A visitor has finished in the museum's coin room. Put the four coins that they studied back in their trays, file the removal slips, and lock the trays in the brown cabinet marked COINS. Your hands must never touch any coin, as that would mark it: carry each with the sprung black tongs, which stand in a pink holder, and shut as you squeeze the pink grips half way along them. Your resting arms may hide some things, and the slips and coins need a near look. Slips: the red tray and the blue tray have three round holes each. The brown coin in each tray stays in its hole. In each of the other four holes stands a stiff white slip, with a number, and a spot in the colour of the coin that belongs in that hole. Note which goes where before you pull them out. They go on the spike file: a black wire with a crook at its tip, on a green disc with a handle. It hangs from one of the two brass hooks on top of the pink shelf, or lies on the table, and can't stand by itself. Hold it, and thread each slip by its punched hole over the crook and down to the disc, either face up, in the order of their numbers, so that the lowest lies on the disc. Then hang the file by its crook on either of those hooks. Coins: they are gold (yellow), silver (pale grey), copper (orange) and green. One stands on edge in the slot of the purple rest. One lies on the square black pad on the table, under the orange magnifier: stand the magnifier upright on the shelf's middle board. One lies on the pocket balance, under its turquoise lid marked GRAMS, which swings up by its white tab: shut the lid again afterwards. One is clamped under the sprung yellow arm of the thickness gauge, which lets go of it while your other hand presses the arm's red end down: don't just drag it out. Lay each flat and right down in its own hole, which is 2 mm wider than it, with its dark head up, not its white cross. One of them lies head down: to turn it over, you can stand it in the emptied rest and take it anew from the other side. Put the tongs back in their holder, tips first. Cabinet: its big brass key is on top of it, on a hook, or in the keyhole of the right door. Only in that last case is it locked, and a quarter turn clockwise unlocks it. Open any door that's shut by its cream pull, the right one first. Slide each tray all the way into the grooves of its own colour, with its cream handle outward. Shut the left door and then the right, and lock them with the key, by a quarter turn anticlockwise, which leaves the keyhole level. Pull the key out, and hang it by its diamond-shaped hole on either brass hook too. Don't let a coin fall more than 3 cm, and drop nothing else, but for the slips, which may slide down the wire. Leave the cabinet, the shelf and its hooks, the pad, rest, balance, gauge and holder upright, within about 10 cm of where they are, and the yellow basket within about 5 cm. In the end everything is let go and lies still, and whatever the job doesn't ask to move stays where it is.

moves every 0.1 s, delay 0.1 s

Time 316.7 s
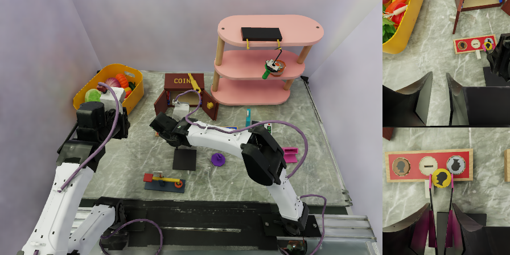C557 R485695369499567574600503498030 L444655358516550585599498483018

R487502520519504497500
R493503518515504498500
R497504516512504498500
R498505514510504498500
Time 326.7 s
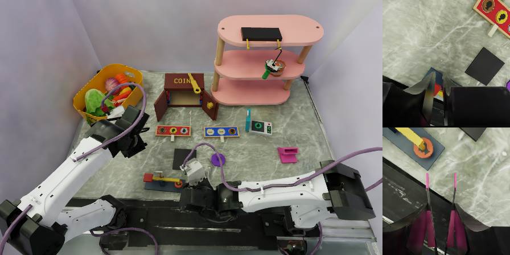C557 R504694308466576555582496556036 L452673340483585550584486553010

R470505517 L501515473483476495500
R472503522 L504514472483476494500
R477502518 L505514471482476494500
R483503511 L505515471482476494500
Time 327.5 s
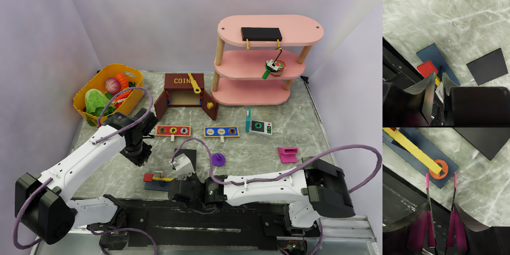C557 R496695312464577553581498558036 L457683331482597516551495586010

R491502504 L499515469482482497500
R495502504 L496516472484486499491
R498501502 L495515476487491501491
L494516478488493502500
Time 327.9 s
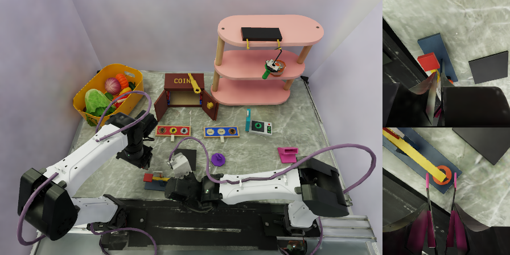C557 R494696313464577553582498557036 L459686327486599505539501592000

L494516480489494502500
L495515483490495501500
L495514485491495501500
L495514486492495501500
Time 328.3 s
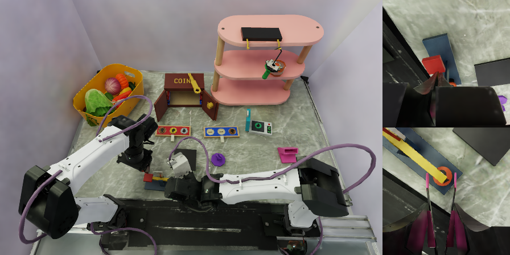C557 R494696313464576553582499557036 L458689325486599501536504593000

L495512486492496502500
L495509486492497502500
L494506487493497502500
L494505487493498502500
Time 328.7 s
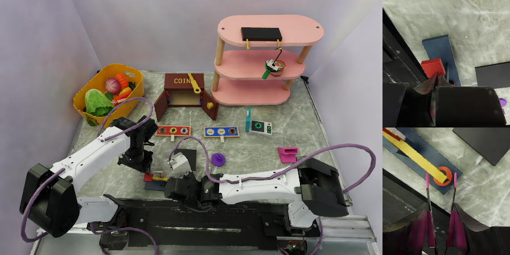C557 R494696313464576553582499557036 L459691325487599500534505594000

L493505486493498502500
L493505486493498503500
L494504486493498503500
L495502489494499502500
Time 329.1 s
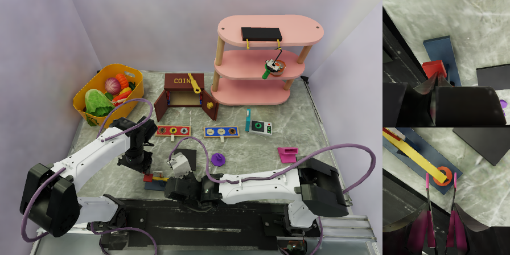C557 R494696313464576553582499557036 L458692324486599498533507594000

L496500491496499502500
L497500493497500501500
L498499496
hold
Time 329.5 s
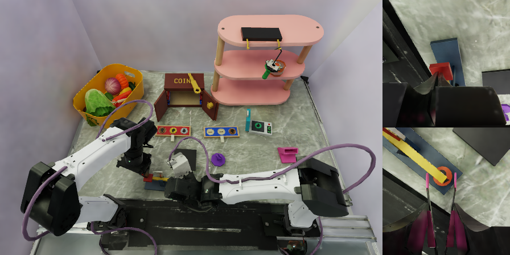C557 R494696313464576553582499557036 L457692321484599493532511594000

hold
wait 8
R500502501 L502504501
R500505502 L503508500
R500505502 L502513501
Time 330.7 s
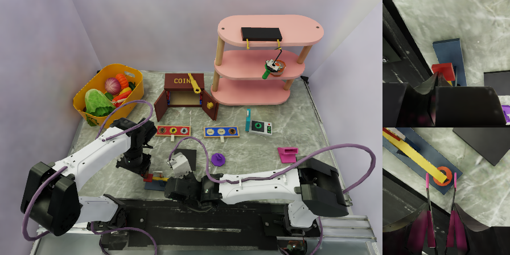C557 R494696313464576553582499557036 L457693321484598493532512594000

R501505502 L501515502
R502505501 L501514504
R502505500 L501514503
R503505500 L501516503
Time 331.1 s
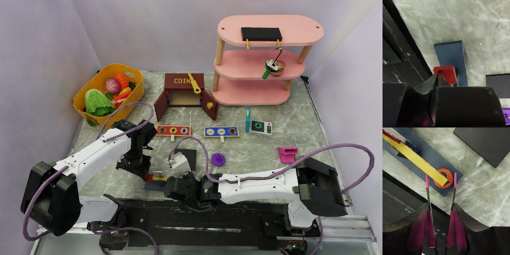C557 R493696314463576554582499557036 L456694320484598492532513594000

R504505500 L501516503
R504505500 L500518503
R504505500 L500519503
R504505500 L500517503
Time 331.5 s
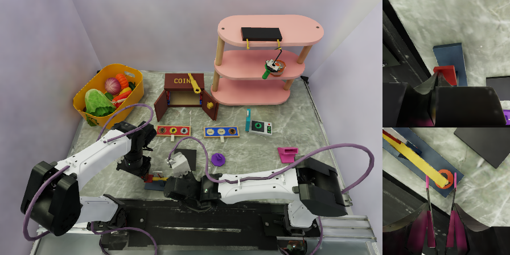C557 R493696314463576554582500557036 L457696320485599492532512594000

R504505500 L500514503
R505505500 L500512503
R504505500 L499512503
R502503500 L499512503
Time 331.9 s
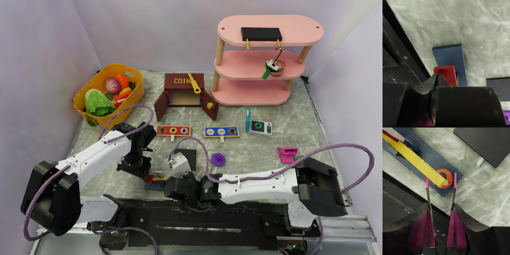C557 R494697314464576553582499557036 L457697320485599492532512594000

R500501499 L499512503
R500500500 L500512503
L500512503
L499512503
L499512503
L499512503
L500512503
L500512503
R500499500500501501492 L499512503
R500499500500501501492 L499512503
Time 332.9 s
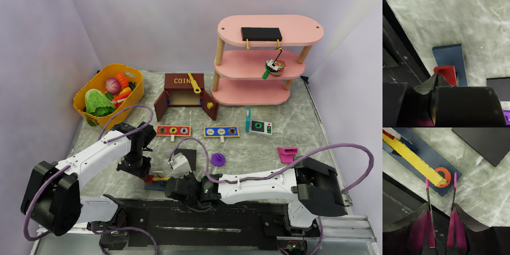C557 R494698314464577553582499557035 L457697320486599492532512594000

R500499500500501501494 L500512503
L500512503
L499512503
L499512503
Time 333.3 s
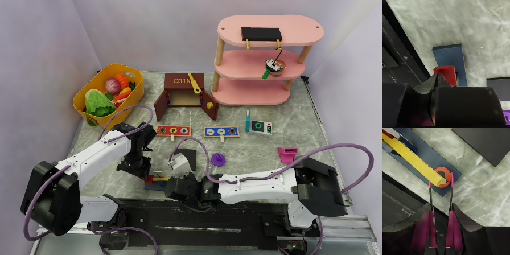C557 R494698314464576553582499557030 L457697320486599492532512594000

L500512503
L500512503
L500512503
L499512503
L499512503
L499512503
L500512503
L500512503
L500512503
L499512503
L499512503
L500512503
L500512503
R499496500 L500512503
R499493500501500502500 L499512503
R499493500 L499512503
R499493501 L500512503
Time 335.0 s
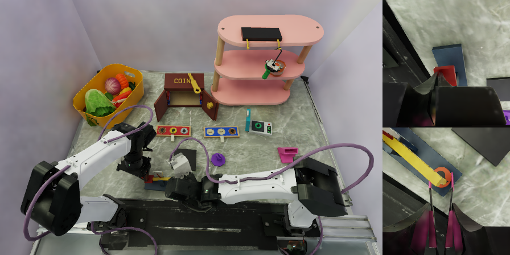C557 R494698314464576553582499557030 L457697320486599492532512594000

R499494501 L500512503
R499496501 L500512503
R499497501 L499512503
R499497501 L500511503
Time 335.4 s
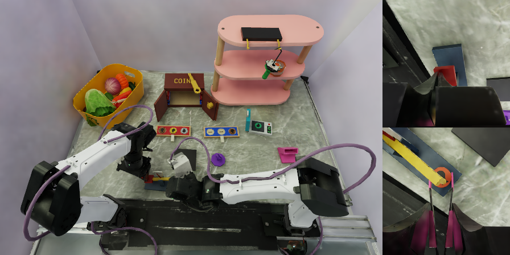C557 R494697314463576554582500557030 L457697320486599492532512594000

R499498501 L500512503
L500511503
L499512503
L500511503
L500512503
L500512503
L499511503
R500499499 L499511503
R502499499 L500511503
R505500497 L500512503
R509500496 L500511503
R512502494 L499511503
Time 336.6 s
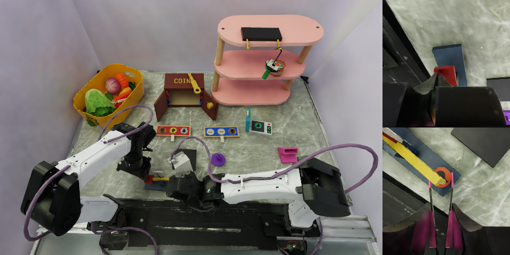C557 R494696314463575554583500556030 L457697320486599492532512594000

R513503492 L500511503
R511503492 L500512503
R511504492 L500511503
R510505494 L500511503
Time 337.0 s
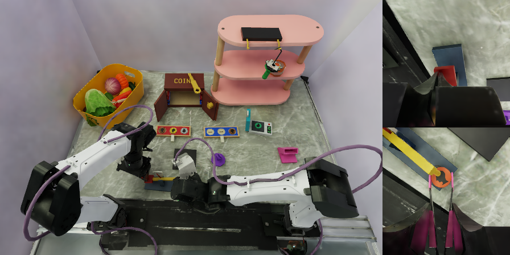C557 R497695312462575554583501556030 L457697320486599492532512594000

R510505494 L500511503
R511505493 L500511503
R510504493 L499511503
R508504495 L500511503
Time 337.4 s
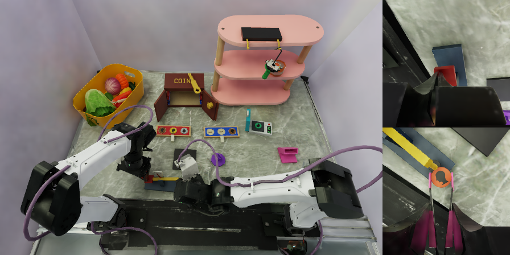C557 R499695311462575555583501556030 L457697320486599492532512594000

R506505496 L500511503
R505506498499500497500 L500511503
R505507497499499497500 L500511503
R505507497499499497500 L500511503
R505507497499499497500 L500511503
R505506497499499497500 L500512503
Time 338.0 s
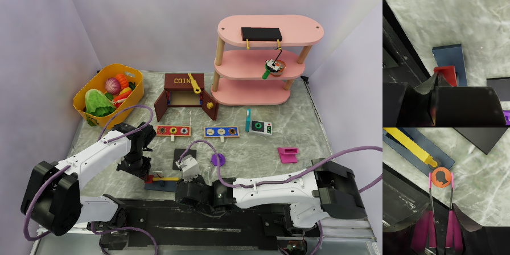C557 R500695311461574555583502556030 L457697320485599492532512594000

R504505498 L500511503
R503504498 L499511503
R503504498 L499511503
R503504498 L500511503
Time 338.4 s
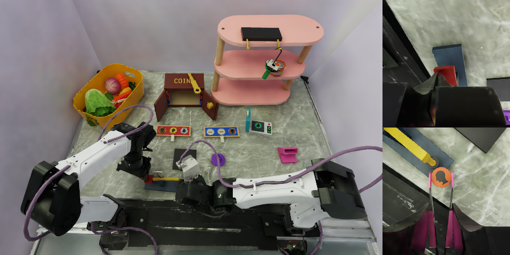C557 R500695311462575555583501556030 L457697320485599492532512594000

R502503498 L500511503
R501502498 L500512503
R500502498 L500511503
R499501499 L500511503
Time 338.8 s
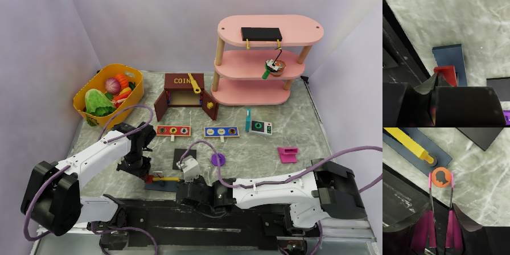C557 R501696310463575554583500556030 L457697320485599492532512594000

L500511503
L500511503
L500511503
L500511503
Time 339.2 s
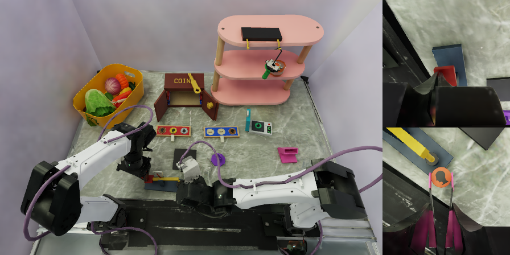C557 R501696310463576554582501557030 L457697320485599492532512594000

R506496513501504500500 L500506503
R513491526501508500500 L501501503
R520486537501512500500 L502496504
R521483546501514500500 L503485505
R518482548501514501500 L503476506
R514483548501513501500 L504470506
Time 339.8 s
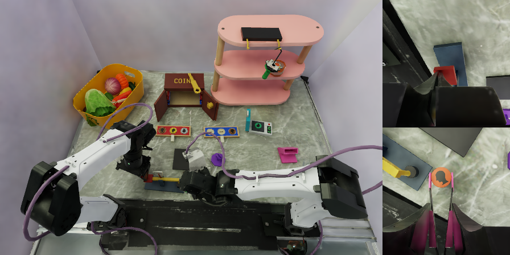C557 R507695321472577558589499545030 L457693320485598491532513594000

R507485534501508502500 L504478505
R502482535502507503500 L501474505503502503500
R501482537502507503500 L499469505504505504500
R502481546502510503500 L498461508506507504500
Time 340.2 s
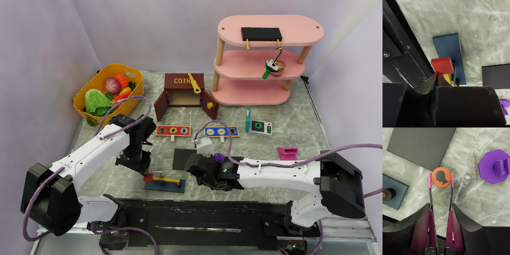C557 R512693330478577560593498536030 L458687322485599494533511594000

R501484539502508502500 L497469507506506504500
R502490538502508501500 L494477507507509505500
R503494538501508500500 L492484507508512507500
R505493546501510500500 L492484512510516507500
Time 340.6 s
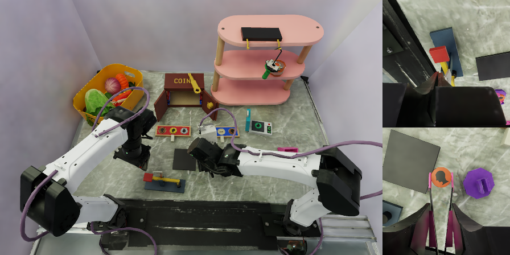C557 R515692341484576562596499527030 L457680324483599499538508592000

R503491540502509501500 L494485513510513505500
R504493539502508501500 L493485515511514505500
R504495539502508501500 L493486516512515506500
R504497548502510501500 L494484519514517506500
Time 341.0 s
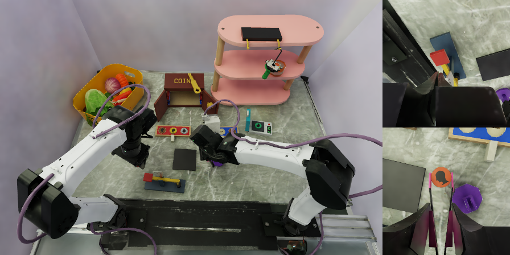C557 R518692351490577563599498517030 L455678325479598506548505588000

R503496541502509502500 L496486519513513504500
R503498541503509502500 L497485522514514504500
R502498541503509502500 L497485524516515504500
R502499549504510503500 L497483526517516505500
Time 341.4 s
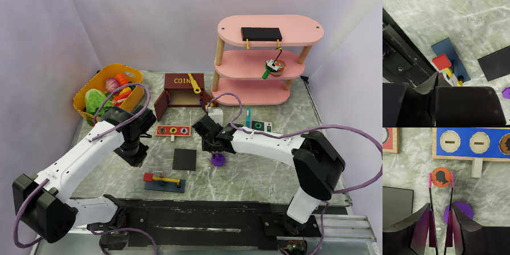C557 R521695361498578563600497507030 L453676327477596514558502581000

R503507547504510503500 L496480530520520506500
R503515539504508503500 L495479532521522507500
R497509526505504503500 L494477534523525507500
R493500520505502504500 L493477535523526508500
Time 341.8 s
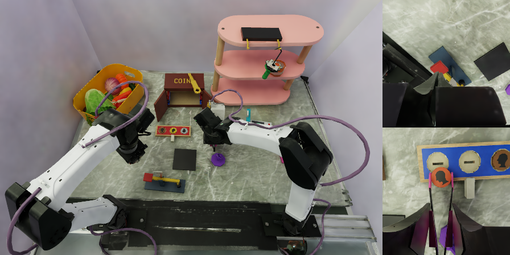C557 R524701370504578562600496499030 L451672332478593531572494569000

R493492516506502504500 L492478535523526509500
R494491514505502504500 L492481535522525510500
R495492514505502503500 L491482535522525510500
R496492513504502503500 L492480536522525510500
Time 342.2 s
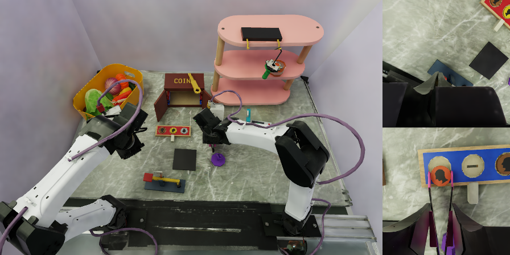C557 R523701371503578563600497498030 L449668338483585550587488548000

R497492512504502503500 L492478536523525510500
R498493510503501502500 L495476537523526509500
R498495507503501501500 L497476537523527508500
R499497504 L499475537523528508500
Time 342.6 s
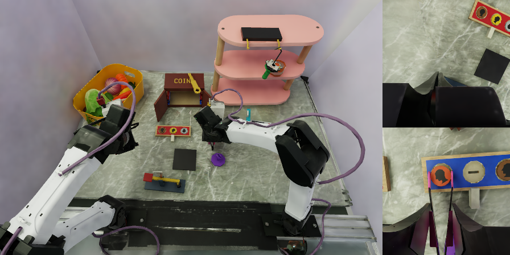C557 R523700373502576565600500497030 L445664344489575565596490527000

R500499502 L503478531519522506500
L505477530519521505500
L506477529518520504500
L504478528518519504500
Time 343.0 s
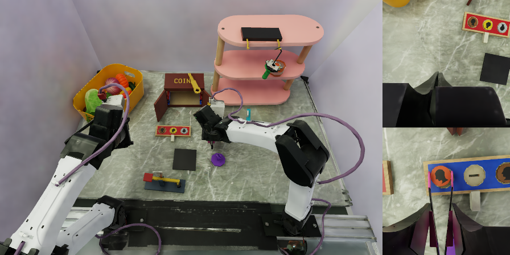C557 R523699374502575566600500497030 L444662349499567574599492508000

L504479524516514503500
L506479523516514502500
L506479522516513502500
L503479522516513502500
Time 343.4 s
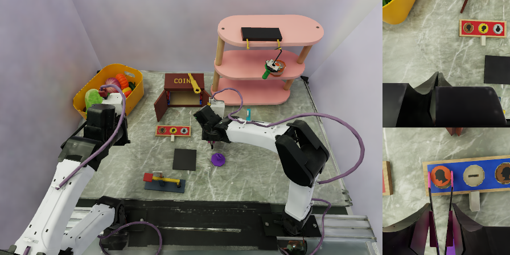C557 R523699374503575566600500497030 L443661352505563578600495497000

L503478522516513502500
L504477522516513502500
L505479520515511502500
L507481517513508501500
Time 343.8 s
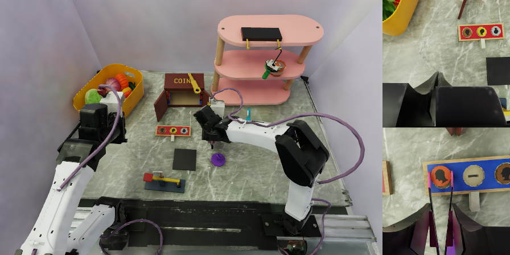C557 R523699374503575566600499497030 L442659354511558580599497489000

L507482515512506501500
L505483514511504500500
L504483514510503500500
L504484513510503500500
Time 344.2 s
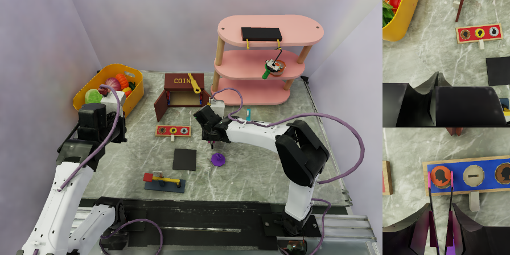C557 R523699374503575566600499497030 L443658355513557581599497486000

L504485512509502500500
L503487510508502499500
L502490508506501499500
L501493505504500499500
